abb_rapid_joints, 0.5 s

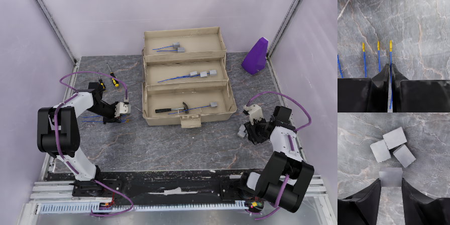R joints -25 70 35 -33 -24 -52, 235 -362 54, 49 23 -84, 52 -85 7, 32. L joints 3 98 59 -47 36 90, 306 247 45, 8 -59 -81, -100 -5 -6, 1. Camera -166 -18 943, 50 3 -86, 2 -100 -2
T_ROB_R: MoveAbsJ [-25.0,69.8,35.3,-32.9,-23.9,-52.4], vmax, fine, tool0;
T_ROB_R: g_MoveTo 31.9;
T_ROB_L: MoveAbsJ [2.6,98.5,59.0,-46.6,35.6,90.1], vmax, fine, tool0;
T_ROB_L: g_MoveTo 1.4;

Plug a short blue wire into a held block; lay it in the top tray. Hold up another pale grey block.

T_ROB_R: MoveAbsJ [-25.1,67.9,36.1,-34.6,-24.0,-52.5], vmax, fine, tool0;
T_ROB_R: g_MoveTo 0.0;
T_ROB_L: MoveAbsJ [2.5,96.3,60.0,-49.4,34.9,90.6], vmax, fine, tool0;
T_ROB_L: g_MoveTo 0.0;
